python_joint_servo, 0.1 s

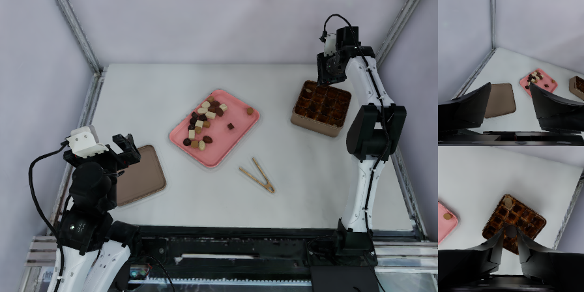R joints -2 132 125 -48 -5 -10, 561 -313 147, 58 7 -81, 17 -99 4, 25. L joints -15 17 36 -24 -27 -13, 213 324 296, 97 22 -7, 23 -95 21, 90. Camera -178 35 946, 51 2 -86, 2 -100 -1
right.servo_j([-0.032, 2.298, 2.189, -0.842, -0.085, -0.174])
right.gripper.move(0.025)
left.servo_j([-0.262, 0.290, 0.622, -0.413, -0.479, -0.233])
left.gripper.move(0.090)

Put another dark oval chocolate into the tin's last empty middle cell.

right.servo_j([-0.068, 2.396, 2.238, -0.854, -0.167, -0.238])
right.gripper.move(0.006)
